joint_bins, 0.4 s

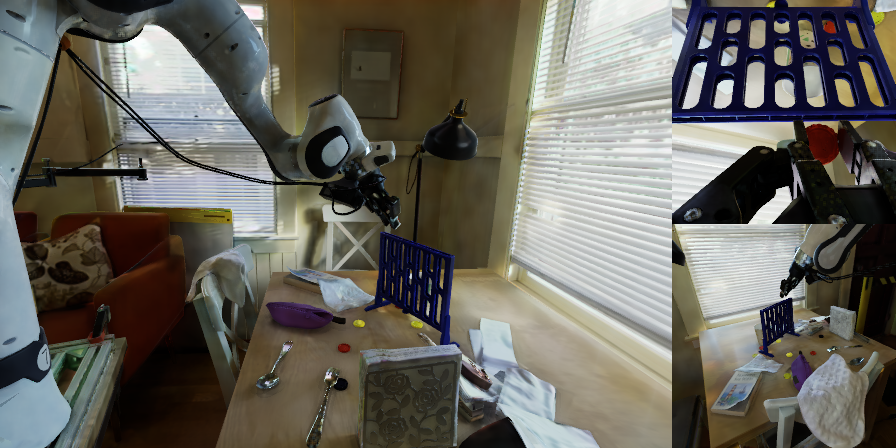R joints 20 20 -7 -116 -5 173 11, 719 179 303, 58 10 -80, -15 99 2, 29. Camera 271 -519 484, 38 90 -22, 92 -39 1

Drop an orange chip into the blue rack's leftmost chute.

140 147 114 137 128 154 135 0
